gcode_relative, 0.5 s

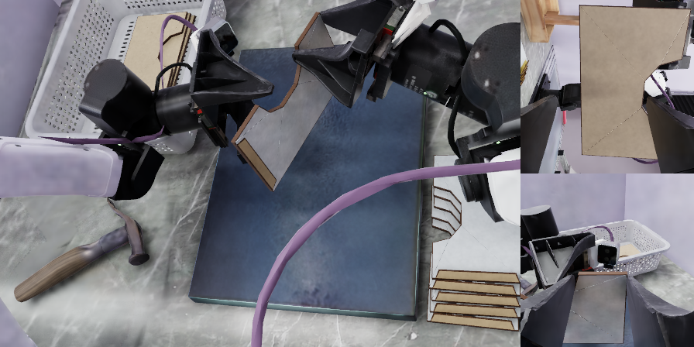R 362 -57 274, 40 88 26, 91 -41 -1, 49. L 326 5 196, 15 -99 6, 9 7 99, 85. Camera -19 -189 717, 43 33 -84, 13 -95 -30

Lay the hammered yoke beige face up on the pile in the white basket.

T1 G91 G1 X0.0 Y0.4 Z0.1 A0.0 B0.0 C0.0 S7.5
T2 G91 G1 X-7.4 Y-16.2 Z2.1 A0.3 B0.0 C0.1 S85.8
